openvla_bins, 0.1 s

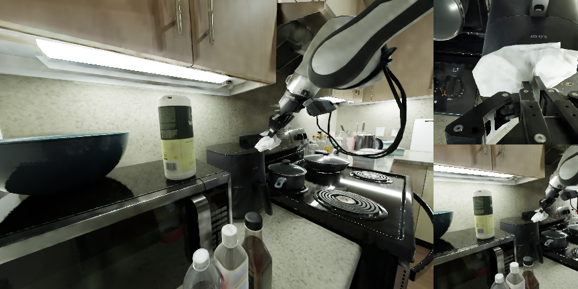R 219 -42 541, -24 72 65, -80 23 -55, 10. Camera 420, -5 -99 -15

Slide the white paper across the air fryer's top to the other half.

131 136 120 123 128 126 0
